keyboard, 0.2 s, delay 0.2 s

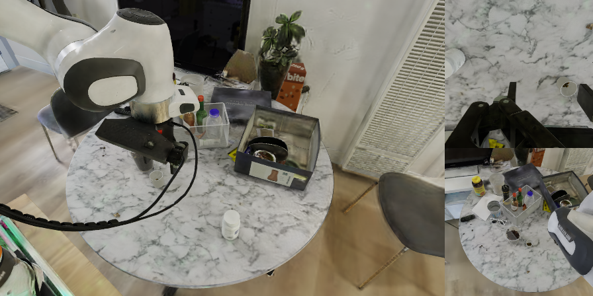R -140 462 407, -7 100 2, -92 -7 38, 70. Camera 735, 2 70 71, 100 -3 0

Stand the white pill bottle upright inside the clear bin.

> d17 f13 s4
